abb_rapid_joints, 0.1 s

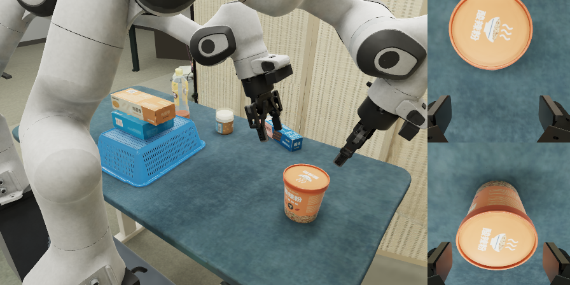R joints -17 25 -24 -95 25 101 -10, 511 -562 220, -4 37 -93, -100 -10 1, 73. L joints -30 39 -25 -82 4 136 -12, 485 -375 224, 3 -37 -93, -99 -11 1, 72. Camera -188 -780 626, 65 58 -49, 67 -74 -1
T_ROB_R: MoveAbsJ [-17.3,25.5,-23.6,-95.4,25.3,101.0,-9.9], vmax, fine, tool0;
T_ROB_R: g_MoveTo 72.6;
T_ROB_L: MoveAbsJ [-30.4,39.3,-25.0,-82.2,3.8,136.4,-11.7], vmax, fine, tool0;
T_ROB_L: g_MoveTo 72.0;

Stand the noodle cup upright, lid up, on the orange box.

T_ROB_R: MoveAbsJ [-18.3,28.1,-23.3,-92.2,25.5,99.8,-11.4], vmax, fine, tool0;
T_ROB_R: g_MoveTo 72.8;
T_ROB_L: MoveAbsJ [-33.4,44.6,-23.6,-74.4,5.2,134.7,-13.2], vmax, fine, tool0;
T_ROB_L: g_MoveTo 72.2;
